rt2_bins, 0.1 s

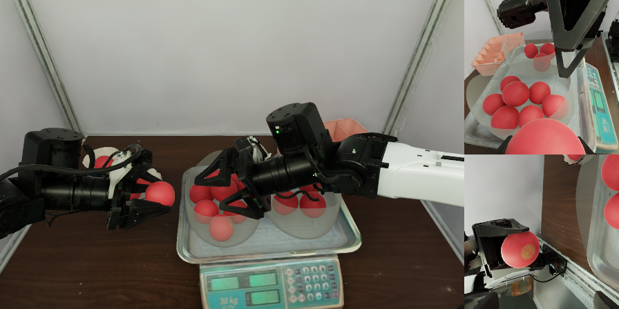R 200 43 271, 12 88 -46, 7 -47 -88, 79. L 206 138 253, 27 -89 -37, -96 -23 -15, 50. Camera -162 14 657, 77 -1 -64, -1 -100 0

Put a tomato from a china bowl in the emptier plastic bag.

0 128 128 128 127 128 128 43 128 128 128 128 128 128 125
